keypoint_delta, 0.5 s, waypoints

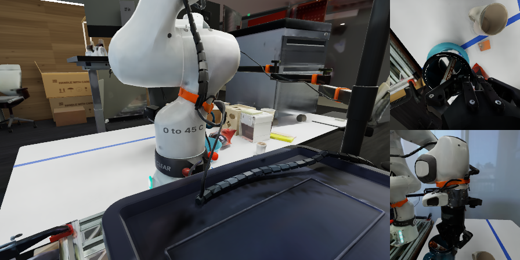R -7 173 837, 0 100 -1, -8 1 100, 13. Camera 376, 0 31 95, 100 0 0

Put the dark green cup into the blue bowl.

R513535489499500515502500491
